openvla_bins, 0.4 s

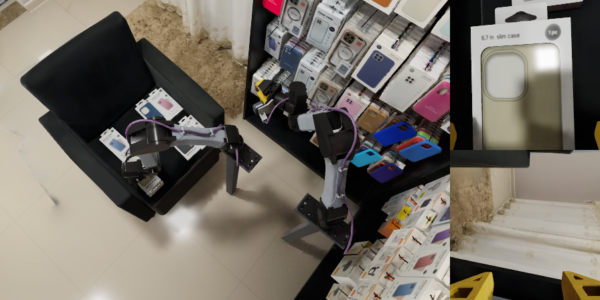R 132 -234 1250, -73 -49 48, -22 -49 -84, 45. L -370 88 1420, -42 9 90, 69 -62 38, 92. Camera 1473, 0 -34 -94

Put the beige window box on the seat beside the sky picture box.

128 128 128 128 128 128 125 129 130 131 128 129 127 255
